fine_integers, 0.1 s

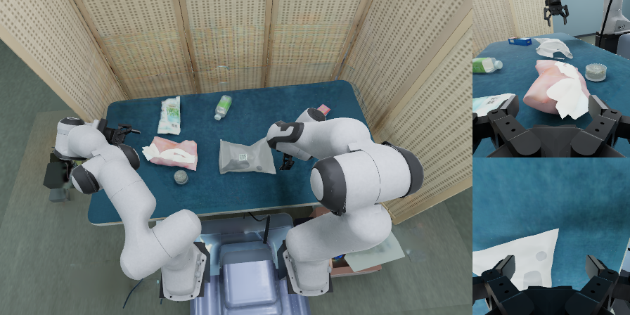R 388 -177 124, -1 26 -96, -100 -2 0, 85. L 530 491 99, -12 -96 -25, -98 15 -11, 85. Camera -169 15 1194, 47 0 -88, -3 -100 -2
38763,-17739,12358,-21055,20575,2829,8485,52967,49127,9872,12185,-15485,10644,8493

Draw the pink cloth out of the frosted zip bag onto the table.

38813,-17758,12367,-21064,20575,2802,8497,52783,49341,10813,12136,-15436,10584,8479
